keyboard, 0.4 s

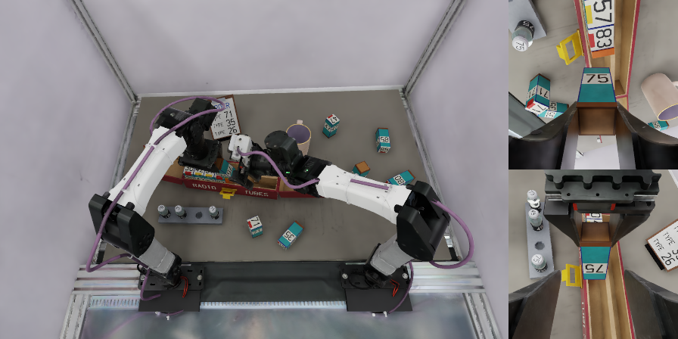R -90 735 421, -90 34 29, 24 -19 95, 69. L -147 757 444, -1 98 20, 24 -19 95, 35. Camera 965, -4 87 49, 100 5 0

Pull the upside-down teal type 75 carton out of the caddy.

R> a1 s1 L> a1 w1 x12
